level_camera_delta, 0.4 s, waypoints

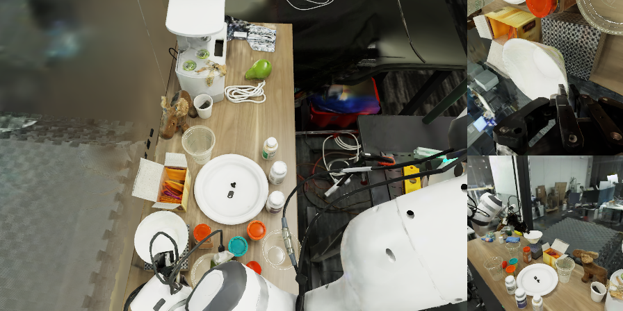R -169 697 84, -43 72 54, -4 58 -81, 5. Camera 854, 0 89 45, 100 0 0

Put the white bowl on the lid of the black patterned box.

R496502499500499499495
